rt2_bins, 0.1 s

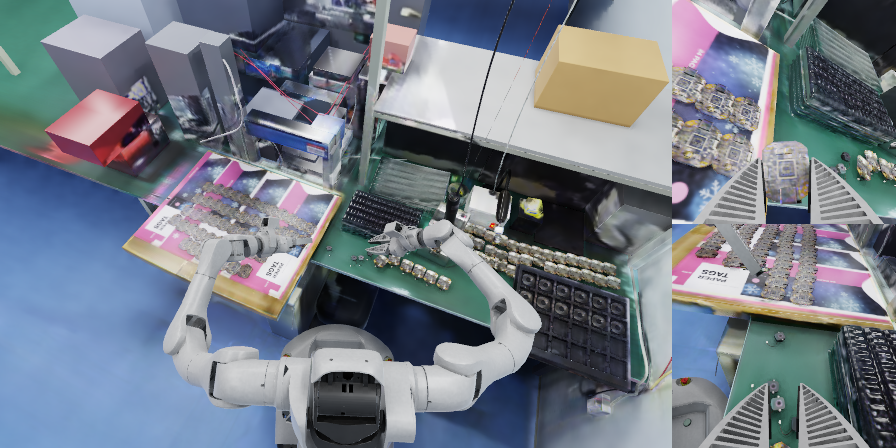R 583 -107 126, 27 65 -72, 95 -28 10, 28. L 600 152 120, 49 -60 -64, -28 -80 54, 46. Camera -145 30 1332, 57 0 -82, 3 -100 2

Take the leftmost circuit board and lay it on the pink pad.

0 131 125 120 117 134 128 192 123 135 124 145 122 127 184
